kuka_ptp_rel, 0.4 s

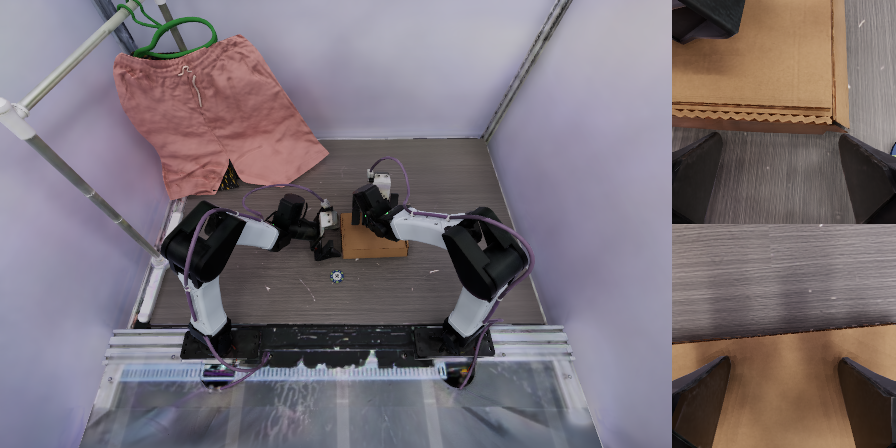R joints 35 103 55 -3 28 29, 373 -116 50, 73 -4 -68, -6 -100 0, 77. L joints -31 111 46 26 48 31, 297 -3 28, 7 -90 -42, -100 -8 0, 87. Camera -116 -7 855, 49 1 -87, -1 -100 -1

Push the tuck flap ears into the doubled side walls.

R: PTP_REL {A1 -0.81, A2 -1.12, A3 6.37, A4 -7.75, A5 -0.60, A6 -1.32}
R: GRIP(77.7)
L: PTP_REL {A1 2.47, A2 0.49, A3 -0.30, A4 6.89, A5 5.95, A6 -3.64}
L: GRIP(73.4)
